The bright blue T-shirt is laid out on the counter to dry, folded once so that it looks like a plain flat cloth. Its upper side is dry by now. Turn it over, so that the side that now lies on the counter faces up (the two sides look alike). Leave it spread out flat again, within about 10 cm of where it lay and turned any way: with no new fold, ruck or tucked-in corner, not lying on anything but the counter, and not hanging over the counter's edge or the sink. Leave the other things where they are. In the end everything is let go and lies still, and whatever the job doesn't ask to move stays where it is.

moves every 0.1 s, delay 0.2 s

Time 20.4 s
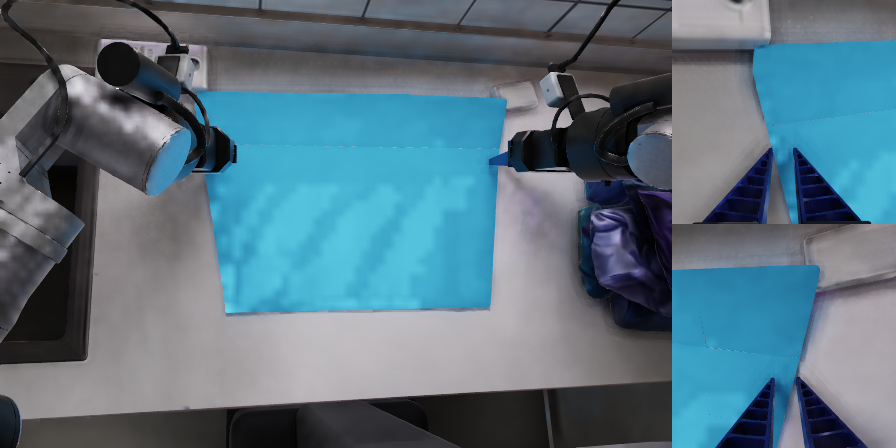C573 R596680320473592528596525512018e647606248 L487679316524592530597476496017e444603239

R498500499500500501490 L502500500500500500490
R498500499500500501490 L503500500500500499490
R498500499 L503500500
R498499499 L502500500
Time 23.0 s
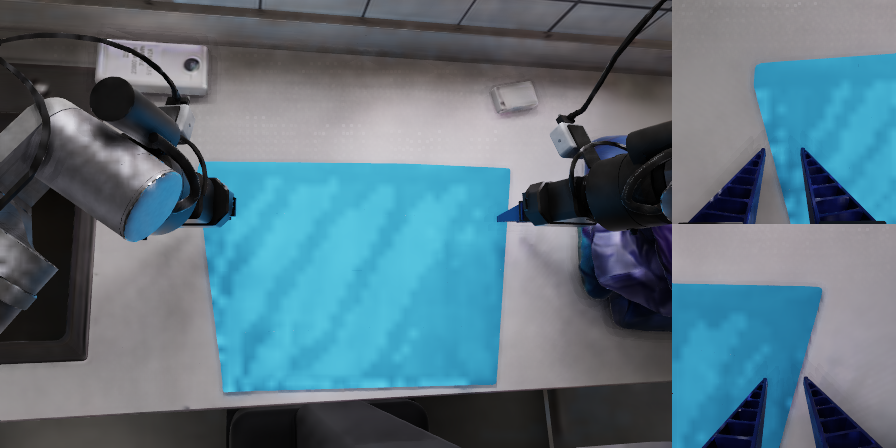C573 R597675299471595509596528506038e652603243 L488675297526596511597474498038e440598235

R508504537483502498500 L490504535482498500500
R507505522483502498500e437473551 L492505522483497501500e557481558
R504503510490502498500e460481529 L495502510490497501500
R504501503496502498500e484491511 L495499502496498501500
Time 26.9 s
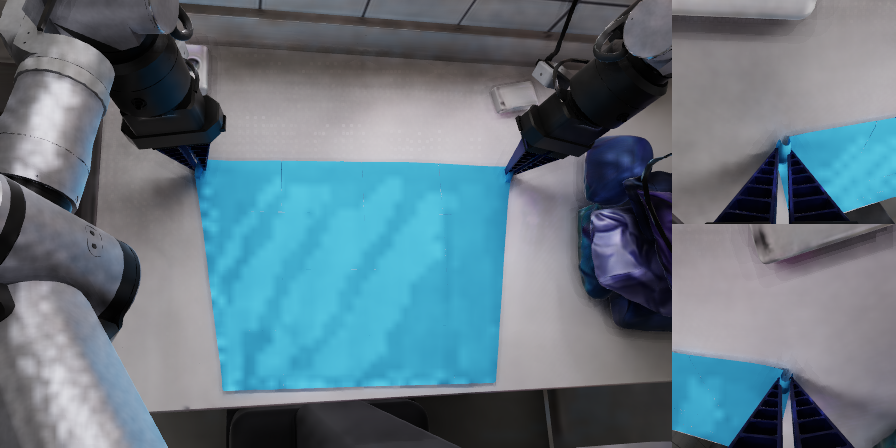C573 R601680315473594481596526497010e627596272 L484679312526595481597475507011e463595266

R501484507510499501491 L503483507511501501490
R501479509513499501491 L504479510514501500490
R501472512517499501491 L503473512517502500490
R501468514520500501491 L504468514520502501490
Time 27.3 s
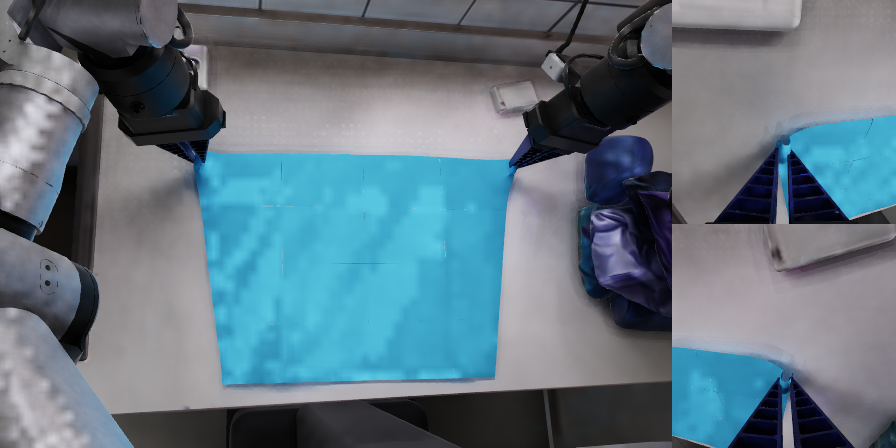C573 R601675318473596491596527500010e635597267 L484675315525597493597476506011e456596261

R501465516521499501491 L504465515521502501490
R501464515520499500491 L504464515520502501490
R501459517520500501491 L503460517520501501490
R501456518521500501491 L504457517520501501490
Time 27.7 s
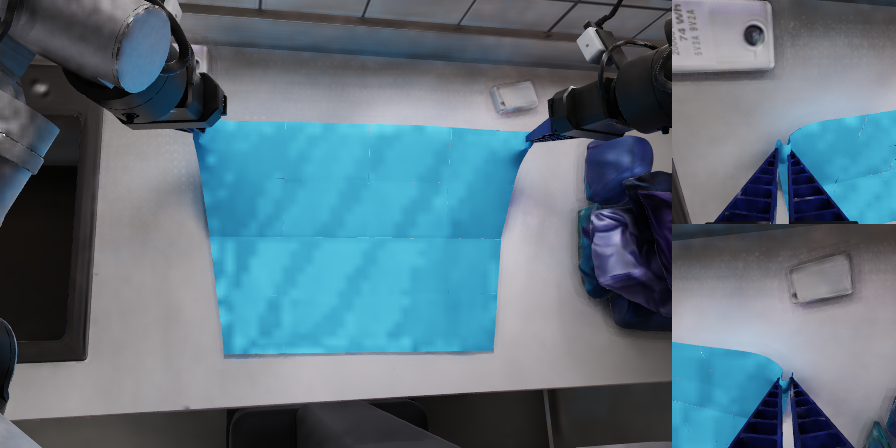C573 R601662324472594518596527507010e648596258 L485662321524595520597476498011e444593250

R502452519521500501491 L504452518520502501490
R501450519520500501491 L504450519520502501490
R502446521519500501491 L504448520519501501490
R502445520519500501491 L503447519518501501490
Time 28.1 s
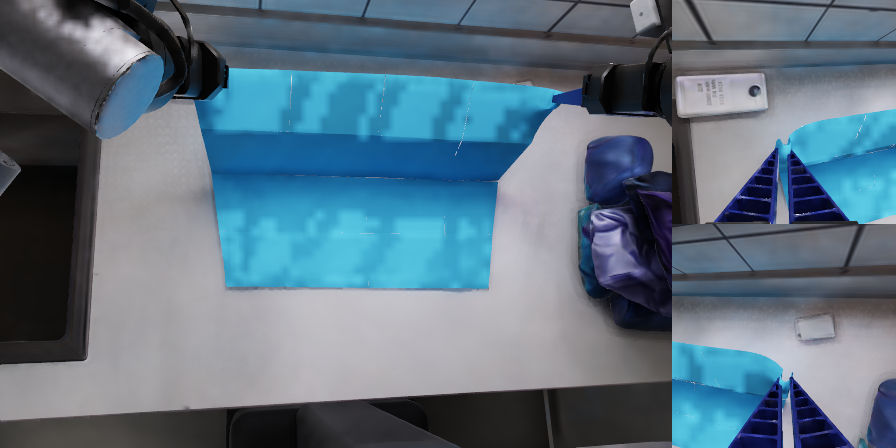C573 R602643332472585545596524515010e656593251 L485643329524585547597478491011e437589243

R502454517515500500491 L503455517514501500490
R501465513510500500491e500498502 L503467512509501500490e500500501
R501480508505501500491e498501502 L502482506505500500490e502503502
R500493502 L502493502
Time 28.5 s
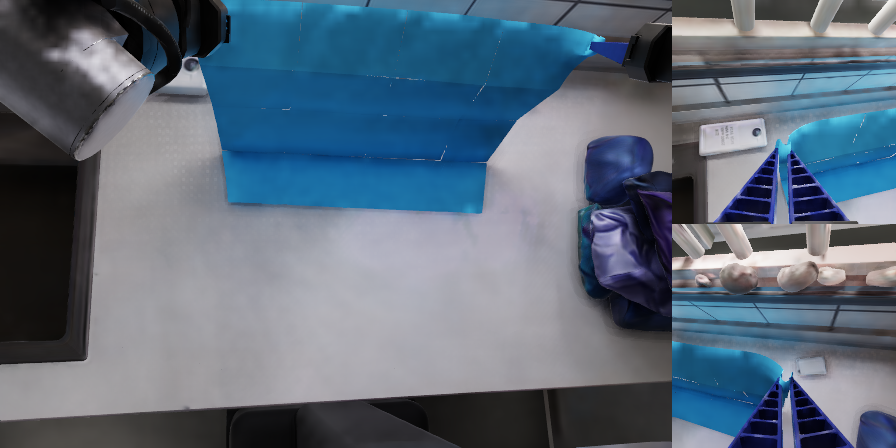C573 R602624339472572563596520520010e659589248 L486624337524573565597481486011e434585241

hold
hold
hold
hold
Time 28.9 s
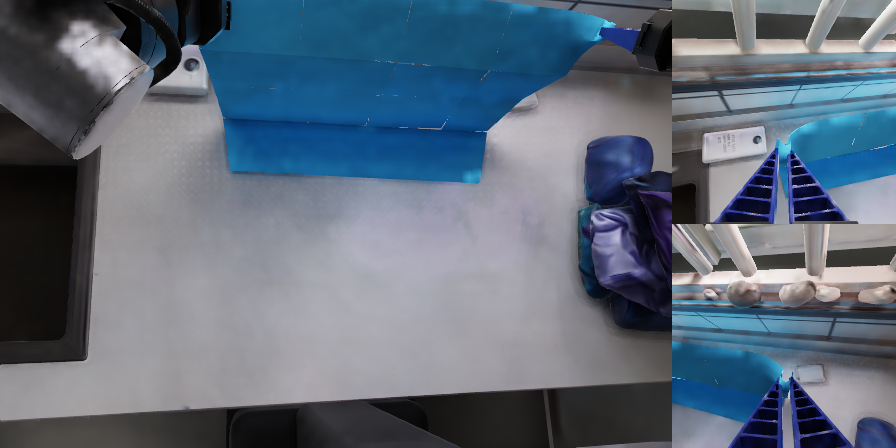C573 R602621340472570565596519520010e659589249 L486621338523571567597481485011e435586241

hold
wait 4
R500495503506499501491 L500496503506501500490
R500490506511499501491 L500491506511501501490
R500488506516499501491 L500488505516501501490
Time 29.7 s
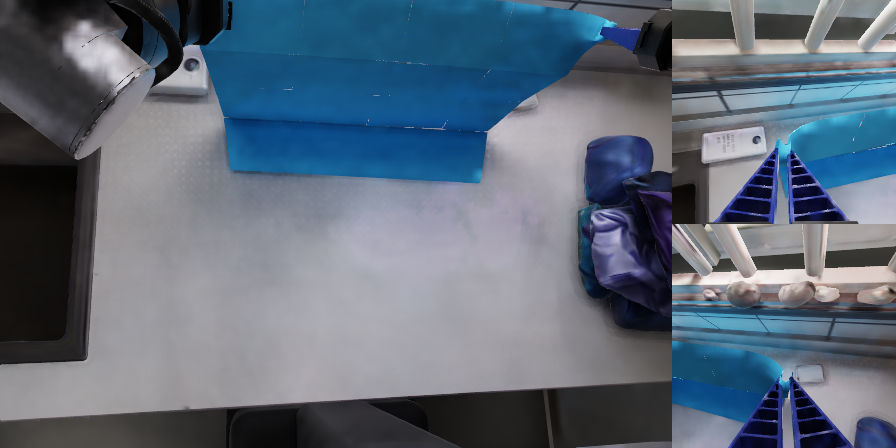C573 R602620341472569567596519521010e659590248 L486620338524569568597482485011e435586240

R499484508520499501491 L500485507520501500490
R499484504522499502491 L500485503522501500490
R499481501525499502491 L500482501524500500490
R500483495525499502491 L501483495524501500490
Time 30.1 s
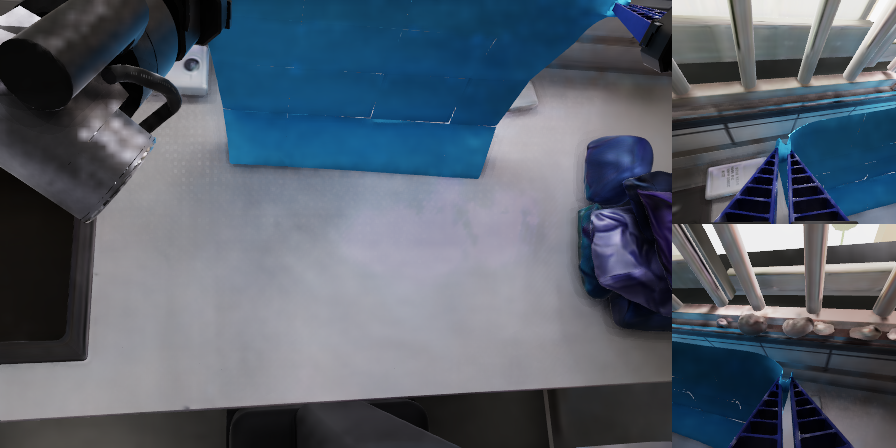C573 R602613345471549582596514526010e660596239 L486613342524548584597488479011e435592231

R500484491524499502491 L501485491524501500490
R501487486524499502491 L501487486525501500490
R501488483525499502491 L501488483525501500490
R502504469520500502491 L501504470520500500490
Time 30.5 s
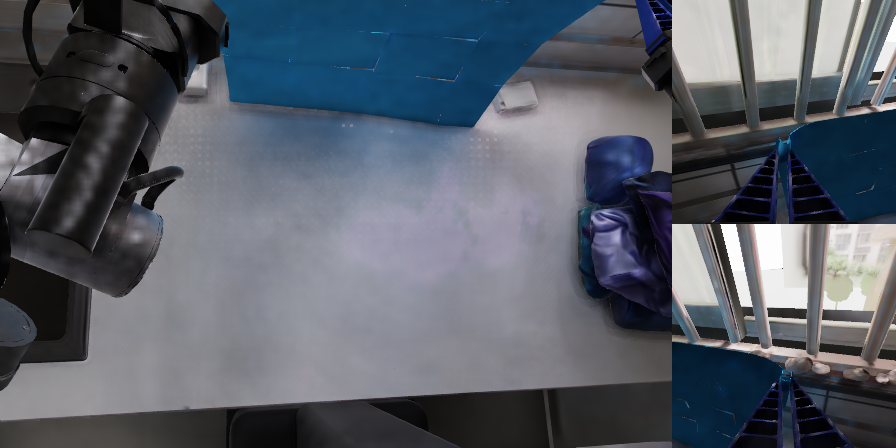C573 R602604343469513594595503531010e655608221 L486604341525513596597497475011e441606215

R503520458515500502491 L500520458515499500490
R503531455509500501491 L500532455509500499490
R503536457505500501491 L501536456505500499490
R503535456503501501491 L501536456503499500490
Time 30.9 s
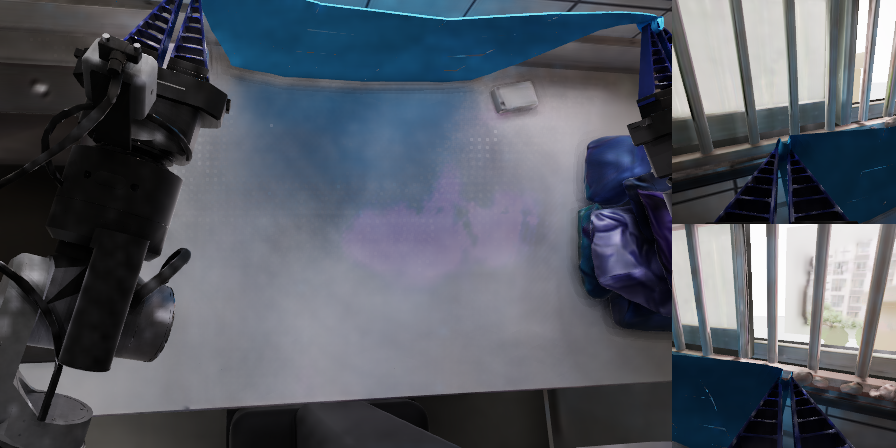C573 R602606330468485593595495532010e644616199 L487606327526484595596505474011e455616195

R503533455503501501491 L501533455502500499490
R503530454 L502531453502500499490
R503530453501500500491 L502530453
R502529453 L502530453500500499490
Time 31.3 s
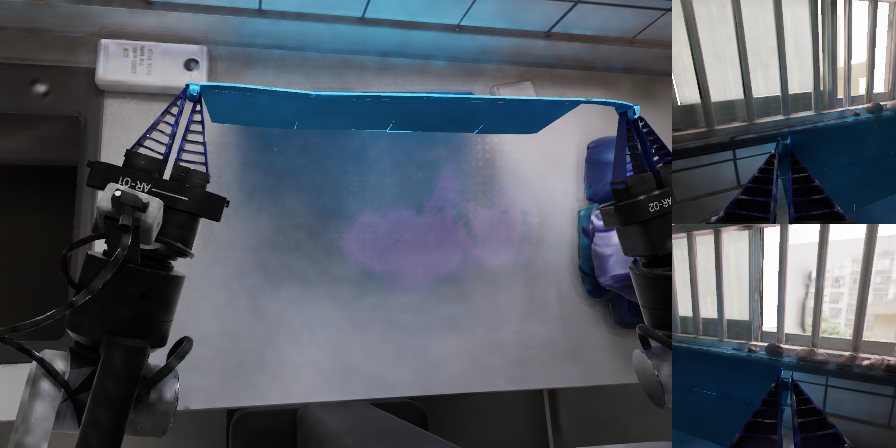C573 R603618311468478592595493531010e635613181 L487618308526478594596507475011e465614178

R503531454 L502530454
R503532455500501501491 L502532455500499499490
R503533455 L502533455
R502534456 L501534456
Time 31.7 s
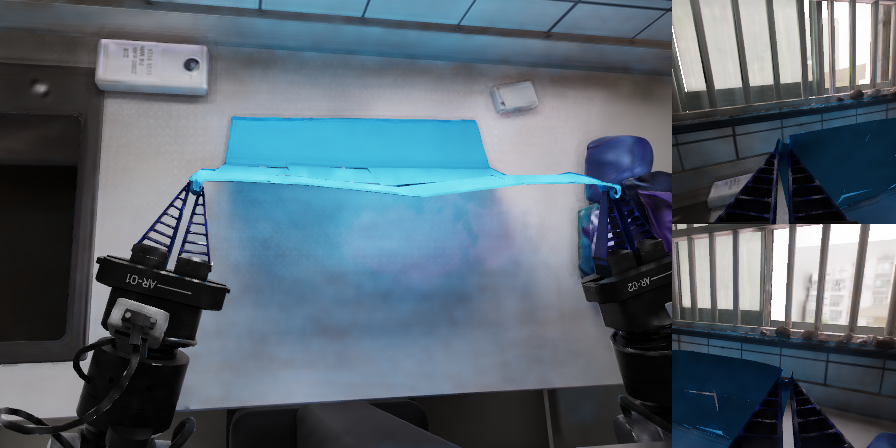C573 R603630292468476592595492531010e630607170 L487630289526476593596508475011e471608167

R502534457 L502534456499499499490
R502537459498502500491 L502537459498498499490
R502539461498502500491 L502540461498498499490
R502538470 L501538470
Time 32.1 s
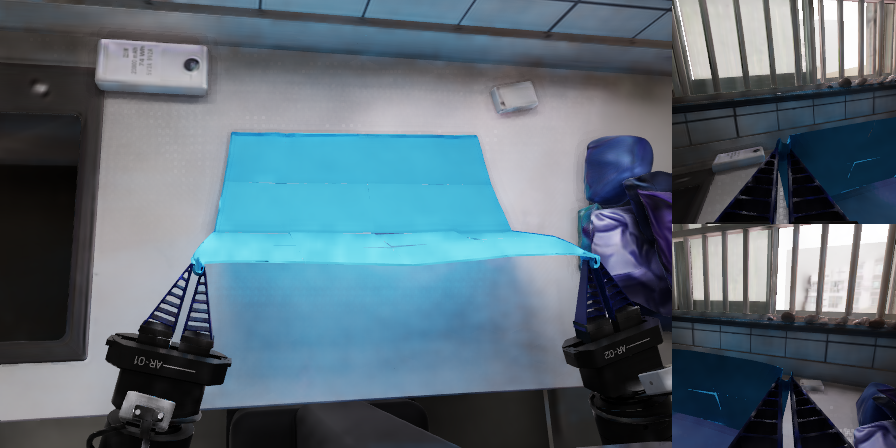C573 R604643274469476592595492530010e625605166 L488643271525476594597508476011e475607164

R501538480498501500491 L501537479498499499490e498514514
R500528488 L501528487e496512513
R500521492 L501522491
R501510496 L500511496
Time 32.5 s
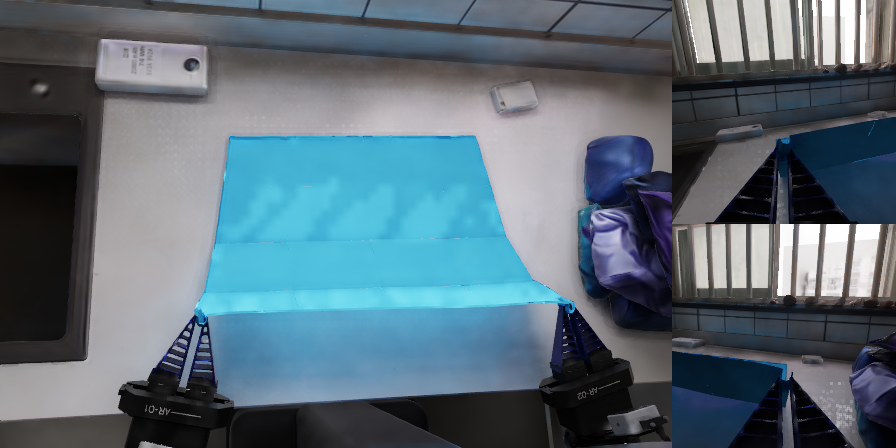C573 R604658263471477593596493528010e622609169 L488658260523477594597507478011e477611167

R500503499 L500503499
hold
hold
hold
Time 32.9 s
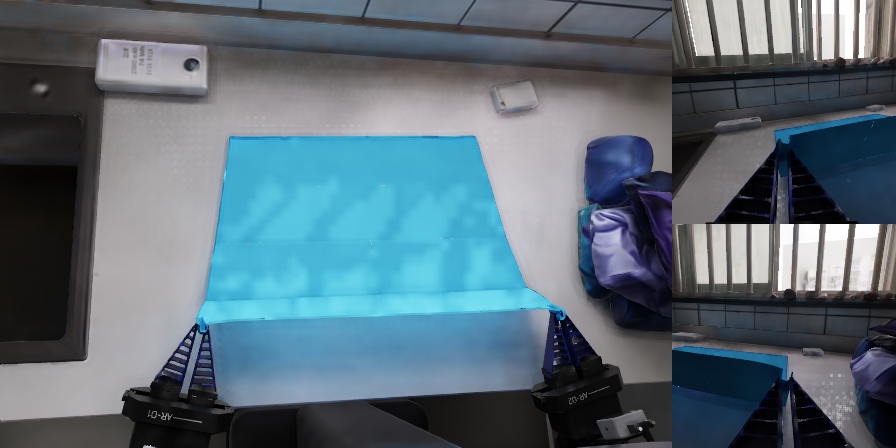C573 R604662261471478593596493528010e621612171 L488662258523477595597506478011e477614170

hold
hold
hold
hold
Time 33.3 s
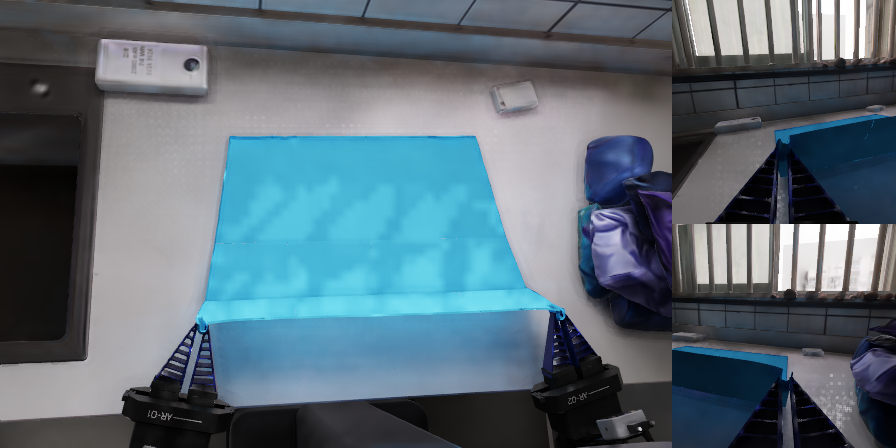C573 R604662261471478593596493528010e621612171 L488662258523477595597506478011e477614170

hold
hold
hold
R500500500499500500517 L500500500499500500516
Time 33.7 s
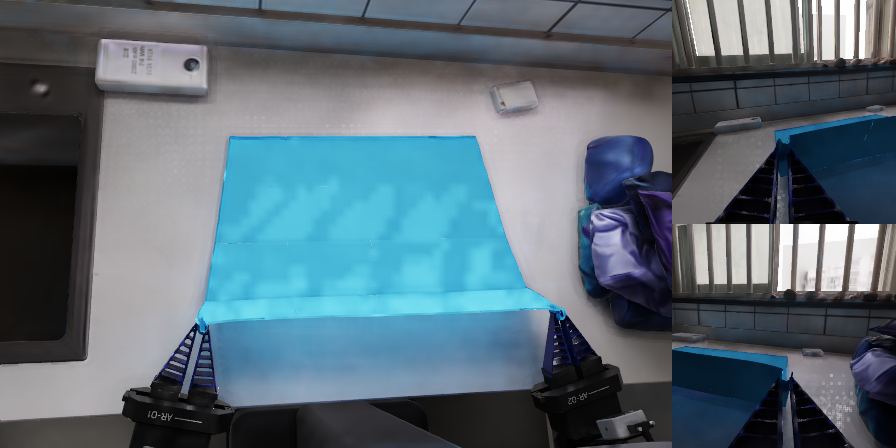C573 R604662261471477593596493528010e621612171 L488662258523477595597506478011e477613170

R500500500499500500517 L500500500499500500516
R501500499500500500513 L500501500500500500512
hold
hold
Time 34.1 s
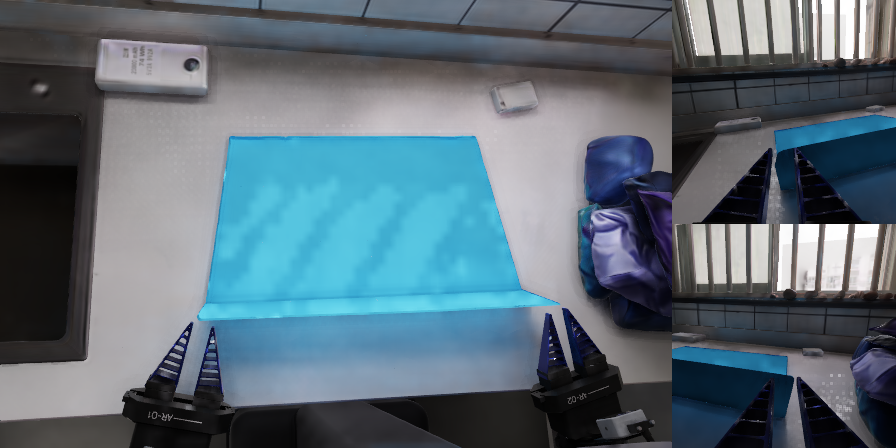C573 R604661261471478593596493528025e621612171 L488662258523478595597506478025e477613169

hold
hold
R503514491496500500500 L498513491496500500500
R505527483492499500500 L496526482492501500500
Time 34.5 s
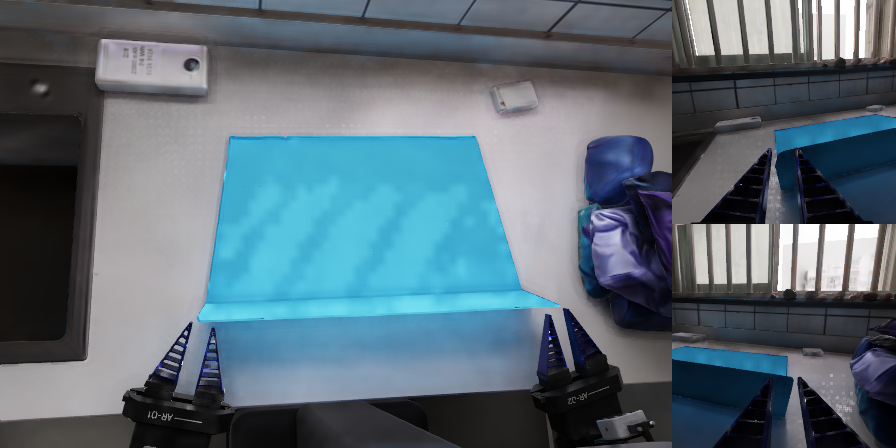C573 R604662261471478593596493528026e621612171 L488662258523478595597506478025e477613170

R516524480493499500500 L485524478493501500500
R527514482497499500500 L474515479497500500500
R528507477495500499540 L473508474495499500540
R523503470492500499540 L479504468491500501540
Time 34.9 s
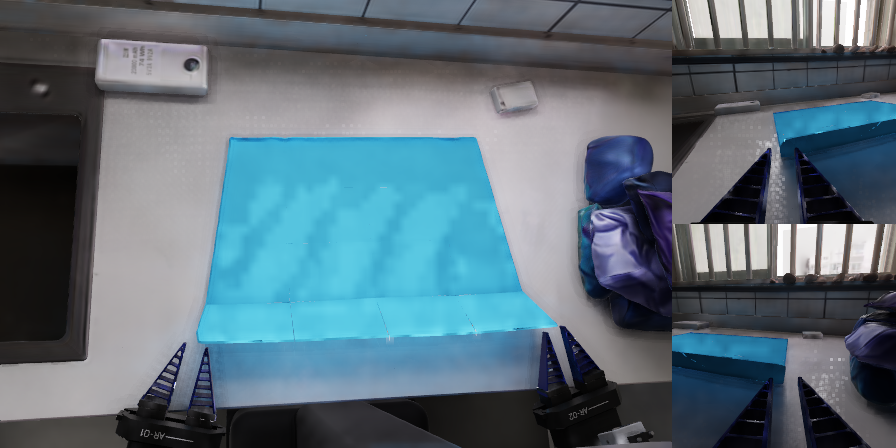C573 R609669254470485594595496530027e623612172 L484669251524484596597504476026e476613170

R514499463490500499540 L488499462490500500540
R508497462489500499540 L493496461490500500540
R502498476494500500531 L498498476494500500532
R500499493499500500515 L500499493498500500516
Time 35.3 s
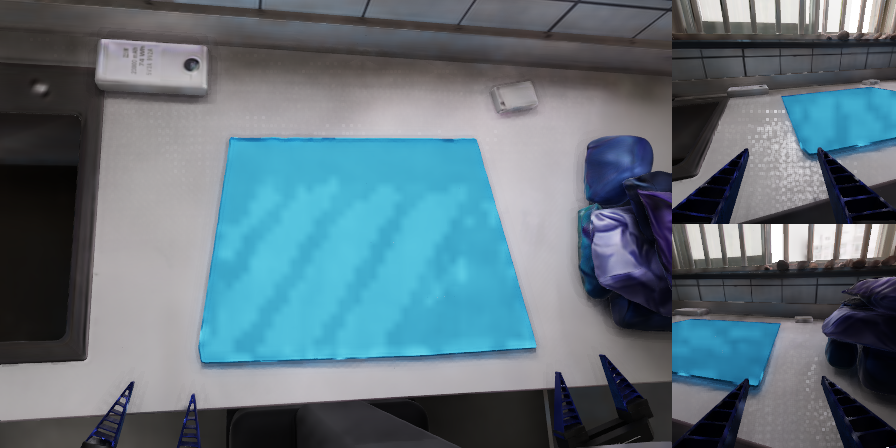C573 R617670242470496595595498530081e627606168 L476670238524496597597501476079e472607165

hold
hold
hold
hold
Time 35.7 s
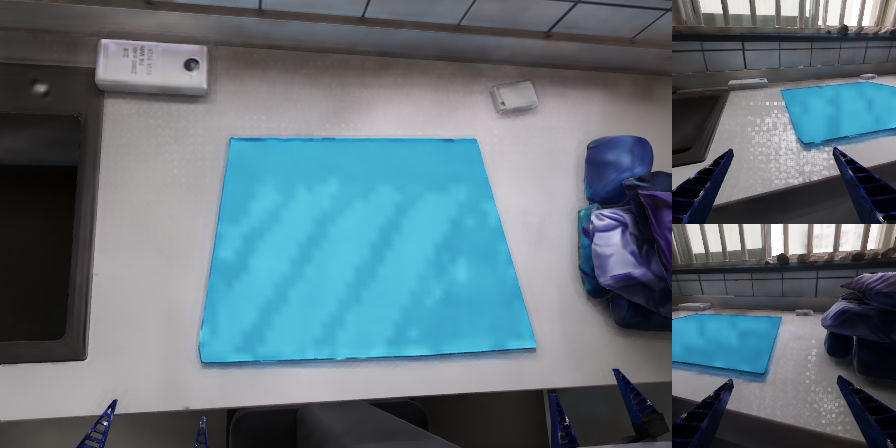C573 R617670238470500595595499530103e628602164 L476670234523500597597500477103e472603162

hold
hold
hold
hold
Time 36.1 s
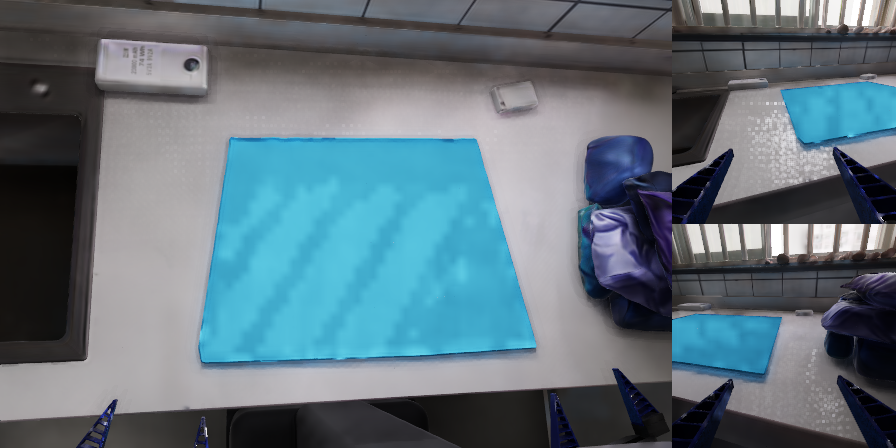C573 R617670238470499595595499530103e628602164 L476670234524500597597500476103e472603162

hold
hold
hold
hold
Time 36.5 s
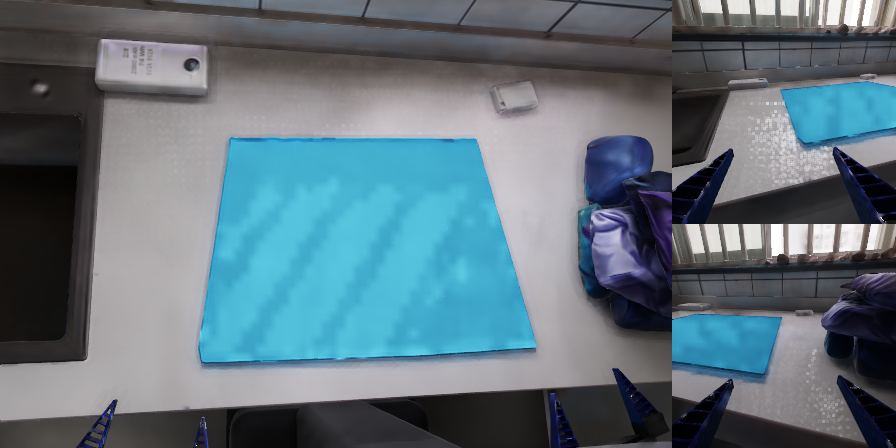C573 R617670238470499595595499530103e628602164 L476670234524500597597500476103e472603162

hold
hold
hold
hold
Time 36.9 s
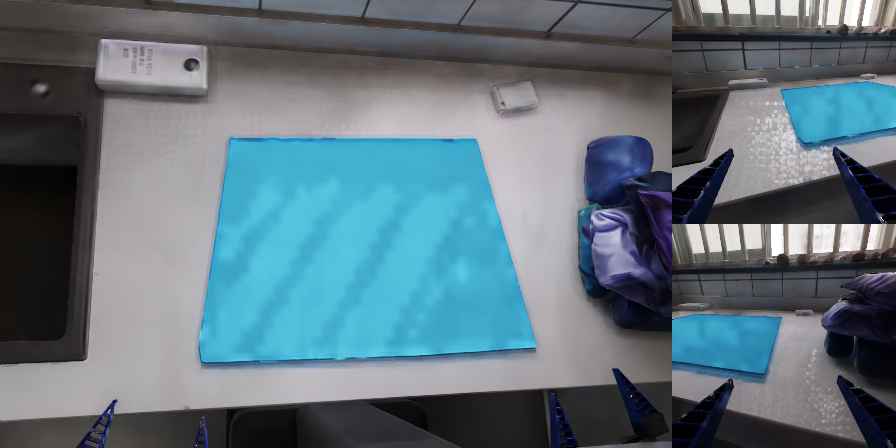C573 R617670238470499595595499530103e628602164 L476670234524500597597500476103e472603162

done
